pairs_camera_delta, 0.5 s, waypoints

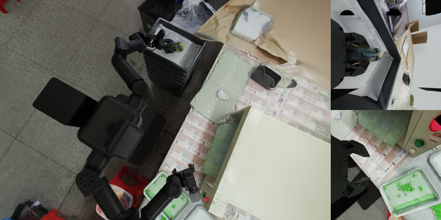R 111 382 1045, -4 5 100, -96 29 -5, 85. L 75 -526 1326, 80 -3 59, 17 97 -19, 59. Camera 1249, 0 -19 -98

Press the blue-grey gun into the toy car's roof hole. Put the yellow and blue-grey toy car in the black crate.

R: position x=+0 y=+0 z=+0 rotation rx=+0.0 ry=+0.1 rz=+0.0 grip=+1 | L: position x=+0 y=+1 z=+2 rotation rx=+0.3 ry=-0.7 rz=+0.2 grip=+13
